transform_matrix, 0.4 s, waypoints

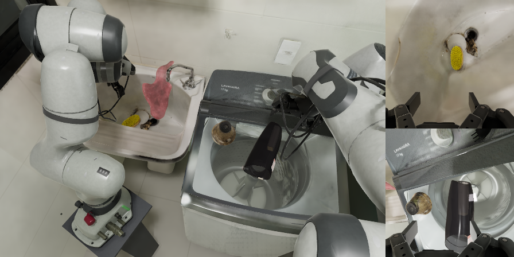R 492 -88 597, -2 34 -94, 14 -93 -34, 88. L 413 669 344, 2 18 -98, -26 -95 -18, 82. Camera -61 -96 1282, 45 29 -84, 55 -84 0
right matrix: 0.990 0.137 -0.020 0.492 0.136 -0.932 0.336 -0.088 0.028 -0.335 -0.942 0.597; gripper: 0.088
left matrix: 0.967 -0.255 0.023 0.413 -0.255 -0.950 0.181 0.669 -0.025 -0.180 -0.983 0.344; gripper: 0.082

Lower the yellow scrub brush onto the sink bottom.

done
